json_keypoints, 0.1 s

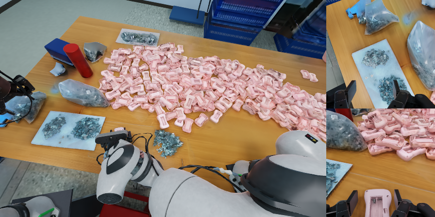R 312 147 32, 81 5 -58, 5 -100 -2, 66. L 358 419 279, 17 20 -97, 77 -64 0, 67. Camera 64 4 710, 46 -15 -88, -16 -98 9
{"right": {"points": [214.3, 140.3, 101.5, 309.5, 189.3, 32.4, 314.0, 103.8, 31.1]}, "left": {"points": [338.2, 395.0, 395.2, 391.4, 390.6, 279.3, 325.1, 446.4, 279.2]}}

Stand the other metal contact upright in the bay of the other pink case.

{"right": {"points": [201.3, 137.8, 112.0, 297.3, 185.5, 43.1, 301.6, 99.7, 43.1]}, "left": {"points": [338.2, 394.8, 395.3, 391.3, 390.5, 279.4, 325.2, 446.2, 279.2]}}
